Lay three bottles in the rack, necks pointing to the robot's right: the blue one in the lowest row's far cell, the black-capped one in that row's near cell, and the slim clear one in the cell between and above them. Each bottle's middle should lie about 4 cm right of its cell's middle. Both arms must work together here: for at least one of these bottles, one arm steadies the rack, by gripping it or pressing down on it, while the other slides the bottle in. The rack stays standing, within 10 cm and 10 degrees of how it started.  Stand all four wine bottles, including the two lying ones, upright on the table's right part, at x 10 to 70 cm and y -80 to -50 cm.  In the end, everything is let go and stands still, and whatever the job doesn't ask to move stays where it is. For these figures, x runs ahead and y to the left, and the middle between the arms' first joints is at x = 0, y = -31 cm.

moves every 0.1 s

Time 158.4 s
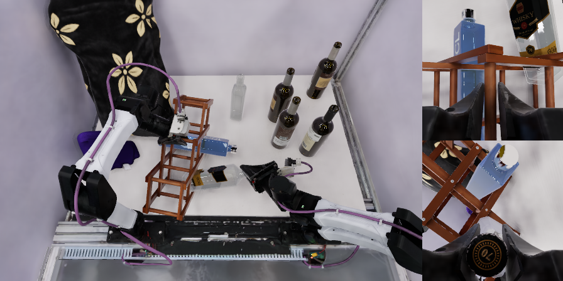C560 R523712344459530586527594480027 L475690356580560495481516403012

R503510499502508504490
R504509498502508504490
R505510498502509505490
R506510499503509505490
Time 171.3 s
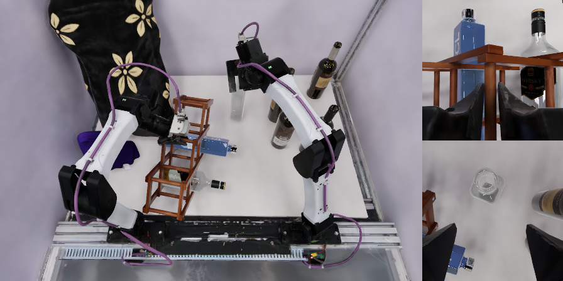C560 R526678409490570571599499515084 L475690356580560495481516403012

R494499505501499503500
R496498503
R497496503
R497496503
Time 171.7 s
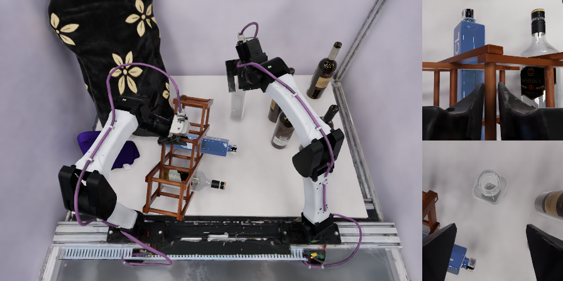C560 R525678409488570570599501516084 L475690356580560495481516403012

R498497502
R499498502
hold
hold
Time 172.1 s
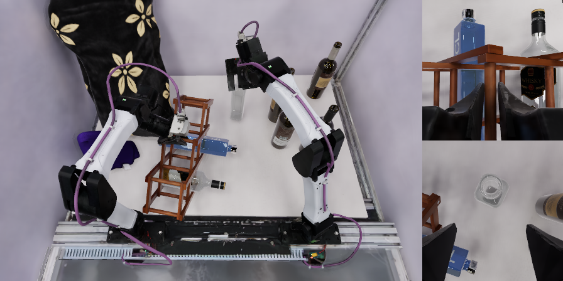C560 R525677410487569572599501516084 L475690356580560495481516403012

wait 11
R498505508500496500500
R495509516501492501500
R494519527501492500500
R494528534501494500500
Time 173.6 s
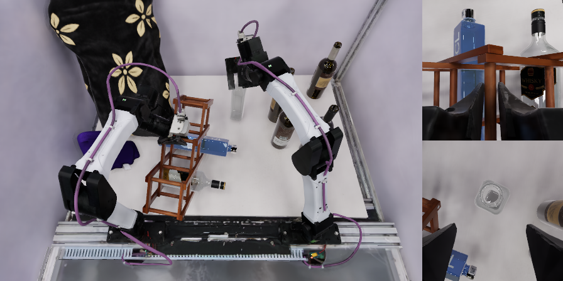C560 R524680414485568571598502518084 L475690356580560495481516403012

R493531534500495499500
R492527532501496500500
R492514526502496500500
R494504522504497501500
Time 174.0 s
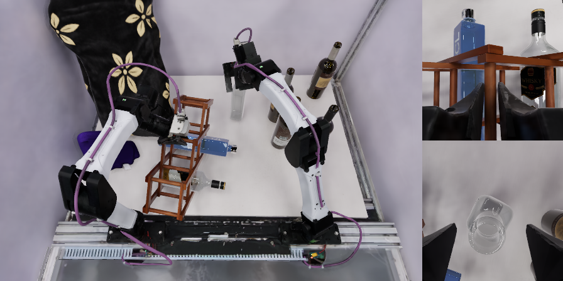C560 R523693422486572568598501519084 L475690356580560495481516403012

R495494515504497501500
R497491509504497501500
R498490507503497501500
R499492505503497501500
